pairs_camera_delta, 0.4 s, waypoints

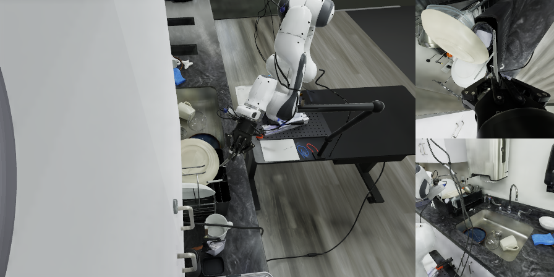R 97 75 1015, -40 91 11, 89 36 27, 10. Camera 1069, 0 -63 -78

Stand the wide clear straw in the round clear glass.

position x=+15 y=-118 z=-84 rotation rx=-12.1 ry=+14.2 rz=-1.3 grip=-10
